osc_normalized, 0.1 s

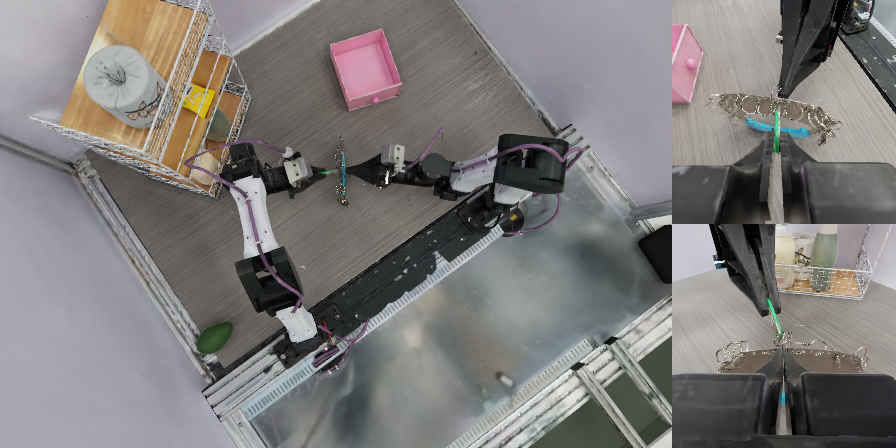R 276 -20 139, 66 75 7, 75 -66 -1, 3. L 309 46 154, -33 -92 -23, -94 33 1, 3. Camera 90 154 1181, 9 -6 -99, -58 -81 0

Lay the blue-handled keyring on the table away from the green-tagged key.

[-0.001, -0.002, 0.001, -0.004, -0.004, 0.000, 1.00, -0.010, -0.005, 0.000, 0.000, 0.000, 0.000, 1.00]
